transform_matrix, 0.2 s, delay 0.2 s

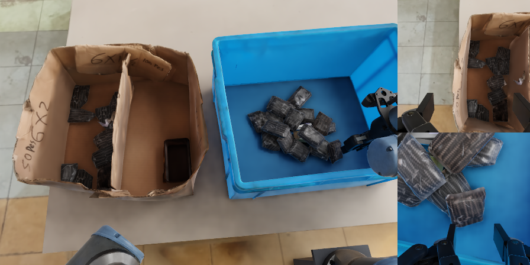R 342 -421 85, -3 17 -99, 15 -97 -17, 45. L 371 417 425, 48 2 -88, 0 -100 -2, 88. Camera 117 77 836, 38 -7 -92, -8 -100 4
right matrix: 0.988 0.155 -0.027 0.342 0.157 -0.973 0.169 -0.421 0.000 -0.172 -0.985 0.085; gripper: 0.045
left matrix: 0.879 0.003 0.477 0.371 -0.008 -1.000 0.022 0.417 0.477 -0.023 -0.879 0.425; gripper: 0.088

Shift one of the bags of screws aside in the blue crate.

right matrix: 0.988 0.152 -0.038 0.348 0.157 -0.964 0.216 -0.419 -0.004 -0.220 -0.976 0.085; gripper: 0.067
